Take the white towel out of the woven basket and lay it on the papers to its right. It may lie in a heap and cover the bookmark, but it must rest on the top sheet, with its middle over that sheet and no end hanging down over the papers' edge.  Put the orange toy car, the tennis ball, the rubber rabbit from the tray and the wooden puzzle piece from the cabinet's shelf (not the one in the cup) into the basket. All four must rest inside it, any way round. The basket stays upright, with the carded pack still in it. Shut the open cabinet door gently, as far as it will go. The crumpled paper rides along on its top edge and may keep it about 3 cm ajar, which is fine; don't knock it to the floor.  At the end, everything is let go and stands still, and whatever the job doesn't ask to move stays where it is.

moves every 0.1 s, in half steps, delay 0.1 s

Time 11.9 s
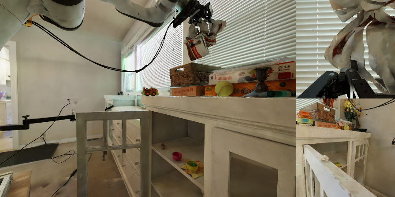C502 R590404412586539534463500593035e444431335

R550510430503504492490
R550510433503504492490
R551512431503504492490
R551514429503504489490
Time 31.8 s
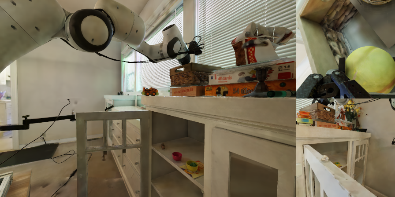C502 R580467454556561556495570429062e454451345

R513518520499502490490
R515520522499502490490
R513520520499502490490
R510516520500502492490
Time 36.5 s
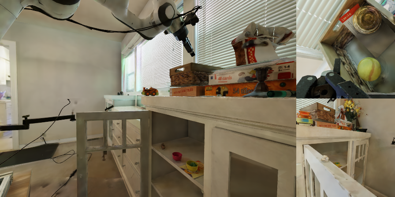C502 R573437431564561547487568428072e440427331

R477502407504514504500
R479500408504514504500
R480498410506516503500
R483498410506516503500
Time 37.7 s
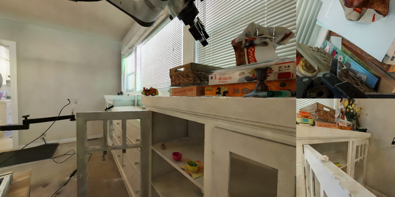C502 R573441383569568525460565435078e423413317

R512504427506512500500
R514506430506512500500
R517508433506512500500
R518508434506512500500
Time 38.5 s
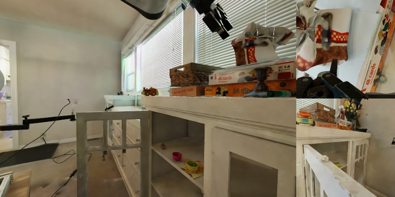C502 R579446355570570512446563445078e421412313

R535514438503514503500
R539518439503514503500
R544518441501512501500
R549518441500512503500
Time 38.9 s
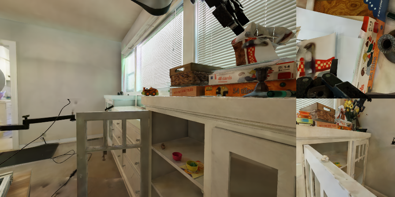C502 R582449341569572506439562451078e422412311

R552516439500512503500
R556512440500512503500
R561510439499514501500
R562512438499514501500
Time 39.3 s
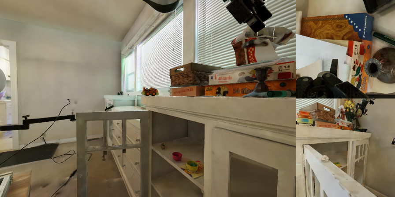C502 R586453328567574500433560457078e426413310

R562512440499512501500
R563512442500512500500
R564512439500512500500
R564512439499512501500
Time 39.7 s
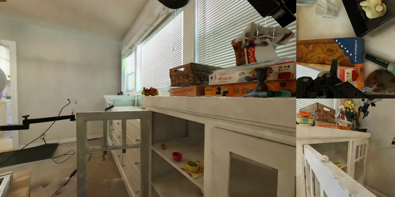C502 R590456316565576494428559463078e430416309

R565514438499514501500
R568514438499514501500
R568514441499512501500
R572524445499510501500
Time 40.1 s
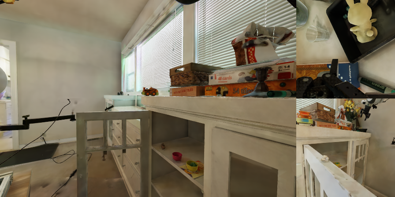C502 R595460303562577488424557470078e436419307

R574532448499510501500
R576538452500508500500
R575546469
R573548485
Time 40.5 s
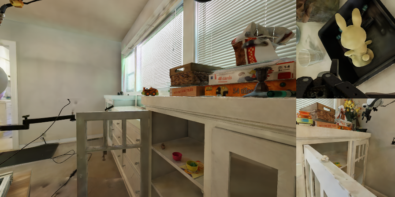C502 R601467291559579483420555476078e444425305

R567544499500498497500
R562534508
R556524511500496494500
R552518512500496494500
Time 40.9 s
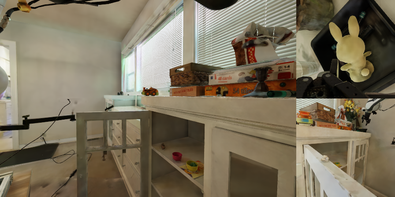C502 R606474288558580481419553477078e449429304

R545508513499496493500
R540506515499496493500
R539506516499494493500
R539508516499494493500
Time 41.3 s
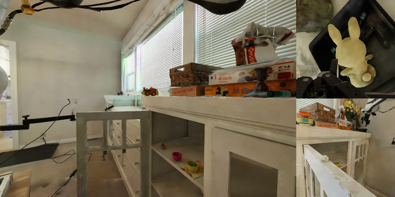C502 R608477287557580481418553478078e452432304

R542510516499494493500
R542510516499494493500
R540506517500494492500
R537500517500494492500
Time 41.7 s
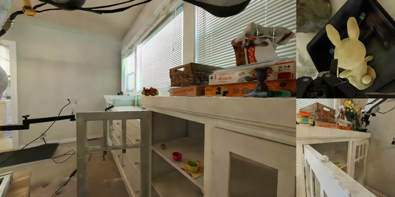C502 R609479287557580481418553478078e453433304

R535496517500494492500
R533494518500494492500
R533494518500494492500
R533494518500494492500
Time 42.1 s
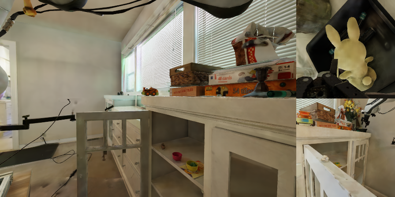C502 R609479287557580481418553478078e453434304

R528498518500494494500
R521500516500494497500
R512500513
R507498507
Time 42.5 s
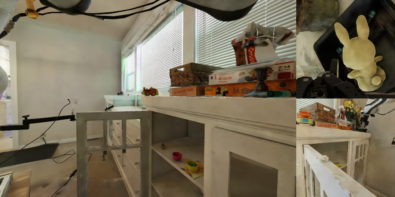C502 R613479289560578482420556476078e455436304

R500496503
R497498500
R494500500
R494502500
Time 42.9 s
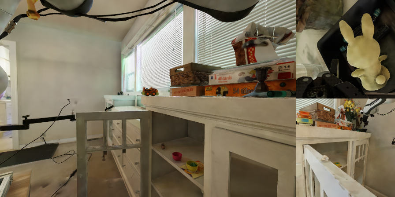C502 R614478289560578482421556475078e456437304

R494502500
R494502500
R494502500
R494502500
R494502500
R494502500
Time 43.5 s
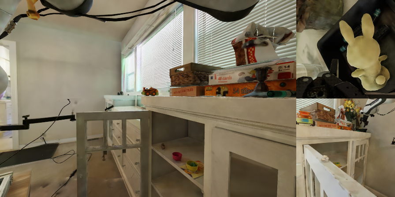C502 R614478289560578482421556475078e456437304

R494502500
R493502501
R512524495
R529548490
R540558488
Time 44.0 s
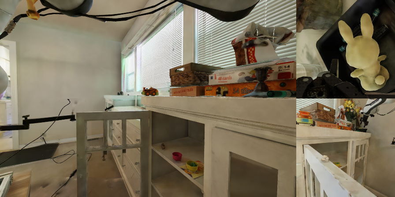C502 R614480289559579483420555475078e457438304

R552562485
R557554486
R557544488
R553534490
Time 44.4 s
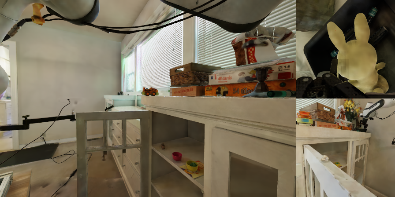C502 R618490287558579483419554476078e461444303

R544522492
R537516496
R528508498
R524502500
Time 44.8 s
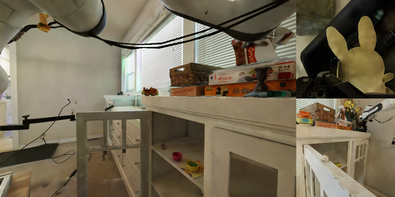C502 R622494285559579483420554476078e465451302

R518500502
R514498501
R513498502
R511498500
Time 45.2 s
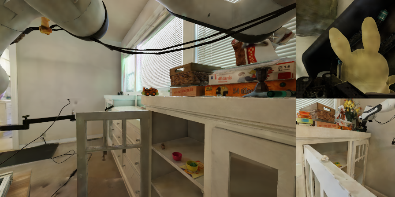C502 R623494285559579483420555476078e466453302

R510500502500500497460
R507500502500500497460
R504502502499500499460
R503500500499500499460
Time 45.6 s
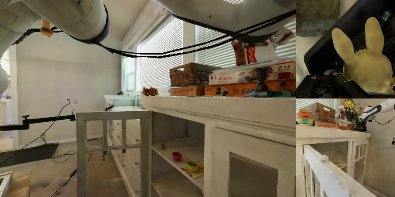C502 R624494286560578483420555475061e467455302

R501500501499500499460
R500502500500500500460
R500502500500500500460
R500502500500500500460
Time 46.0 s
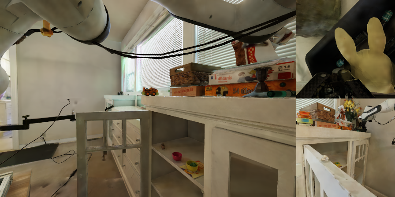C502 R624493286560578483421556475050e467455302

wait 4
R497474500
R496448501
R489420502
R483402505
R464388514501498499490
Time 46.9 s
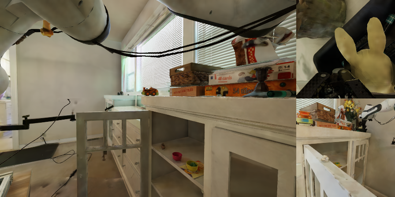C502 R625488285561577482421556475050e467454302

R447380522504496499490
R424376532506496500490
R402376538507494502490
R386378542507492502490
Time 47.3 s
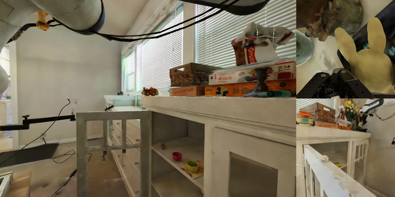C502 R622471288564575484424560475050e463447303

R376382543508492500490
R374386543508492500490
R374390540507492499490
R400430527506494500490
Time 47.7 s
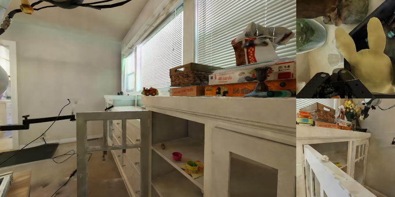C502 R608449295567574490427563474050e450430304

R426466514
R450498502
R469512496
R478512496
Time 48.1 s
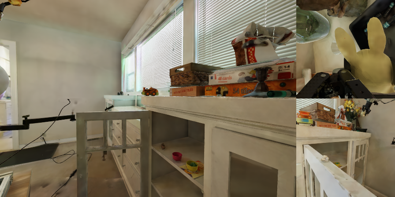C502 R601444297566575492426563474050e442423304

R482504498
R482498498
R486498499
R490500501
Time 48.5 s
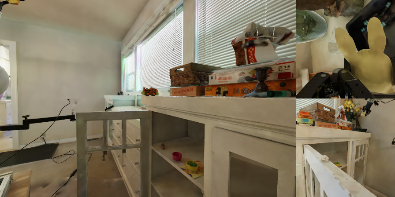C502 R600445297566575492426563474050e440422304

R496502501
R501504501
R504504499
R506502497
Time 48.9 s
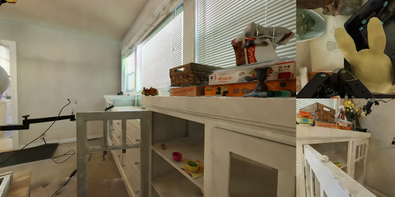C502 R598445297566575492426562474050e438421304

R506500497
R507498499
R506498500
R506498500
R506498500
R506498500
R493496528504502499490
R482492554507504499490
R471490572510504499490
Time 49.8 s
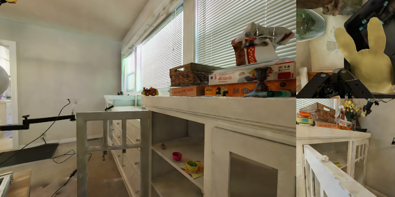C502 R598445298566575493427563474050e438420305

R458490585513506499490
R447490587514508501490
R441490584513510502490
R438492584513510502490
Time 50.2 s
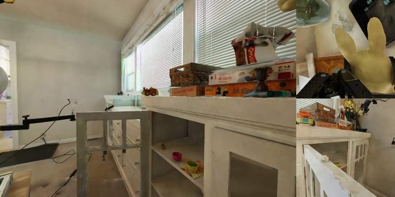C502 R596443311567574498427565478050e436419307

R437494582513510502490
R437496577513510502490
R437496577510512502490
R439496575510512502490
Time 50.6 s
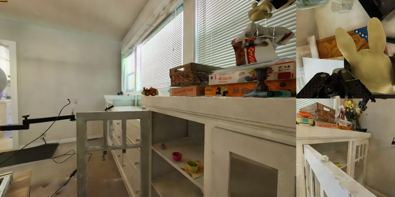C502 R590441325567575502427566485050e431416309

R440496574510512502490
R440496574510512502490
R440496574508512500490
R442496572508512500490
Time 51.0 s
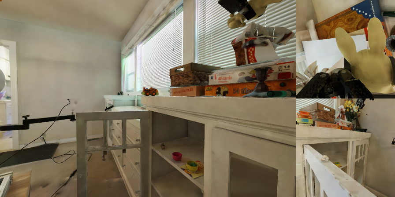C502 R584439339566575506426567492050e426414311

R442494572508512500490
R443494571510512499490
R445494570510512499490
R447494570510512499490
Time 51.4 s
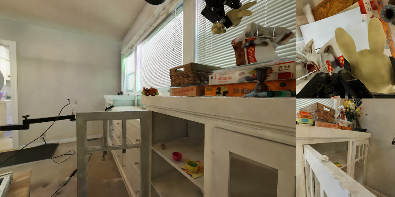C502 R576437354566574510425567499050e422412313

R450496573510512499490
R454496572510512499490
R459496573510512499490
R463496575510512499490
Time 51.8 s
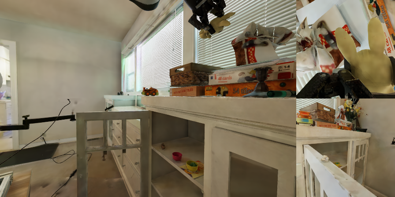C502 R571436367566574514425566506050e419411315

R466496575509512498490
R471496578509512498490
R478496580510512499490
R484496580511512498490
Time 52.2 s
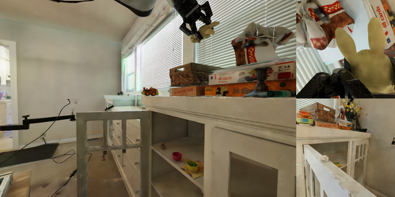C502 R565435381566573516425565512050e419411317

R495496583511512498490
R506496587511512498490
R513496588511512498490
R520498590511512498490
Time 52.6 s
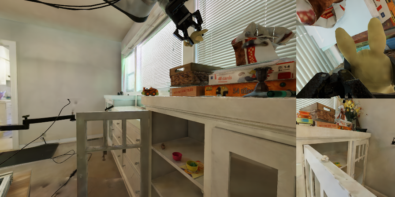C502 R563435395567572520426564519050e421413320

R527500592511512498490
R530500589511512498490
R536502589511512498490
R540502591510512499490
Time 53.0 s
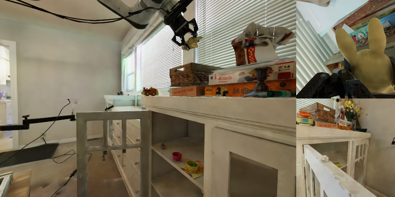C502 R564436409568570523426563526050e427417325

R541502590510512499490
R544504590510512499490
R544506590510514499490
R546508586510514499490
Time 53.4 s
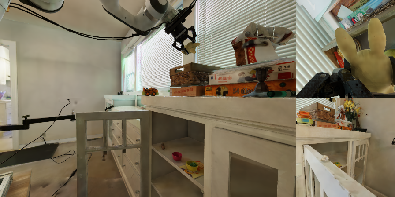C502 R568437423568568527427560532050e435424332

R549522580507514499490
R553534576506512497490
R554542567506512497490
R554558553502512496490
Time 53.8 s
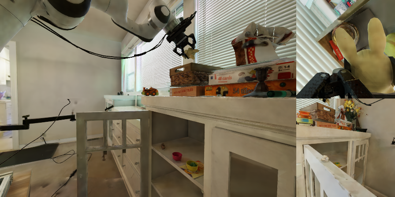C502 R572440434568567530427558536050e442433340

R554570538499512496490
R548574526497510494490
R543578517497510494490
R538570514497510494490
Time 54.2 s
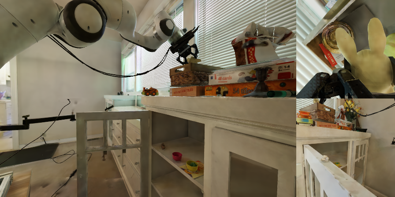C502 R579454441567568530427556538050e449446348

R532560511497508494490
R525548510496508493490
R518528508496506493490
R514522506496506493490
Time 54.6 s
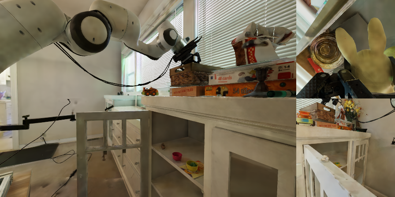C502 R583463442567568529427556539050e452451349

R511516503496506493490
R511516503496506493490
R510516502496506493490
R510518502496506493490
